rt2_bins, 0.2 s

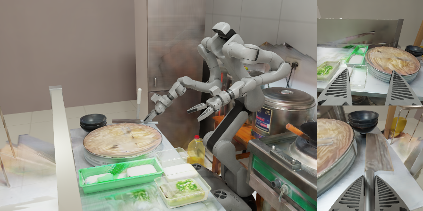R 488 -169 57, 68 -18 -71, -25 -97 0, 28. L 335 262 242, 92 0 -39, 0 -100 -1, 119. Camera 1097 1663 880, -34 -88 -34, -93 36 0

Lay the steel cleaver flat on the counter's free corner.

0 131 123 118 129 136 126 255 128 128 128 128 128 128 3
